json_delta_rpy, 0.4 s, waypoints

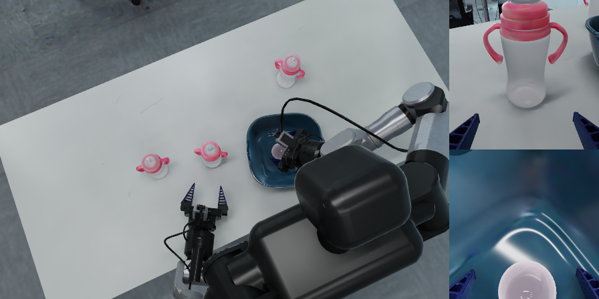R 292 -97 48, 53 37 -77, 58 -82 1, 92. L 264 186 81, 84 -50 -22, -51 -86 1, 88. Camera 103 187 1317, 20 -8 -98, -42 -91 -1

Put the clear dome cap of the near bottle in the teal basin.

{"right": {"position": {"x": -0.2, "y": 0.6, "z": 78.0}, "rotation": {"roll": 9.6, "pitch": -13.3, "yaw": -0.9}, "grip": 0.90}, "left": {"rotation": {"roll": 0.0, "pitch": -0.1, "yaw": 0.0}, "grip": 0.87}}
